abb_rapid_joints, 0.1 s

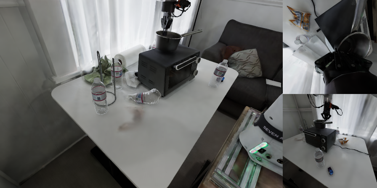R joints -16 35 -1 -69 6 97 -74, 668 -168 288, -13 13 -98, -84 52 18, 5. Camera 135 572 530, 52 -57 -63, -69 -72 7
MoveAbsJ [-15.6,35.1,-0.6,-69.5,6.1,96.8,-74.5], vmax, fine, tool0;
g_MoveTo 5.0;

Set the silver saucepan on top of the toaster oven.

MoveAbsJ [-14.8,32.9,-1.3,-73.8,4.0,99.5,-74.0], vmax, fine, tool0;
g_MoveTo 0.2;
